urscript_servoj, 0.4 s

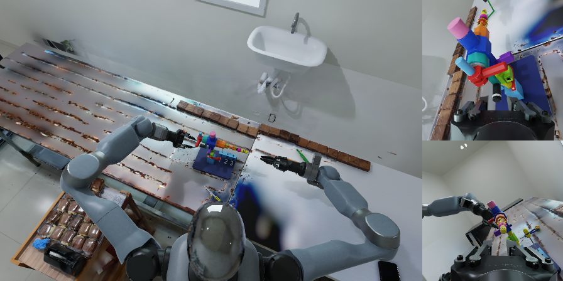R joints -141 -19 84 83 109 -2 -68, 496 -205 198, 24 97 -1, 81 -21 -55, 24. L joints 122 44 -73 -78 -56 -30 45, 583 121 150, 17 -77 -62, -82 24 -53, 33. Camera -125 12 1229, 56 2 -83, 7 -100 2
servoj([-2.4601, -0.3309, 1.4640, 1.4535, 1.9095, -0.0413, -1.1941]) # right
rq_move(196) # right
servoj([2.1246, 0.7649, -1.2707, -1.3633, -0.9700, -0.5216, 0.7848]) # left
rq_move(174) # left

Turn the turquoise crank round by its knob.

rq_move(193) # right
servoj([2.1561, 0.7885, -1.2737, -1.3533, -0.9681, -0.5210, 0.7454]) # left
